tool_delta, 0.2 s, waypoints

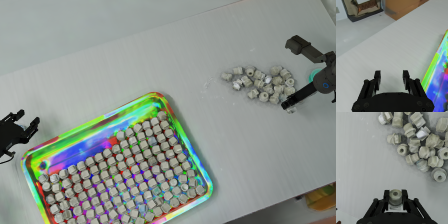R 329 1059 423, -32 95 -2, 81 28 52, 22. L -367 1033 372, 43 43 80, 89 -3 -46, 41. Camera 1162, 0 94 35, 100 0 0

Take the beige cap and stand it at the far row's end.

R512481498510512513478 L517525516491501502501
